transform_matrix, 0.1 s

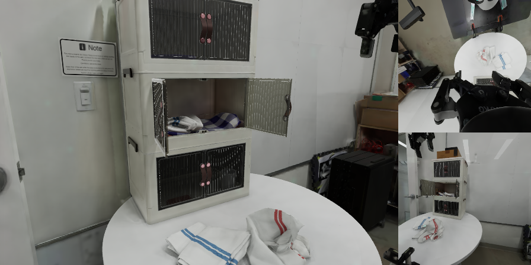R 294 -127 563, 12 -20 -97, 25 95 -17, 87. Camera 56 498 518, 82 -53 -23, -55 -84 0
matrix: -0.959 0.254 0.124 0.294 0.226 0.953 -0.202 -0.127 -0.170 -0.166 -0.971 0.563; gripper: 0.087

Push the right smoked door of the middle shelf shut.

matrix: -0.960 0.245 0.134 0.301 0.216 0.956 -0.199 -0.131 -0.177 -0.162 -0.971 0.561; gripper: 0.047
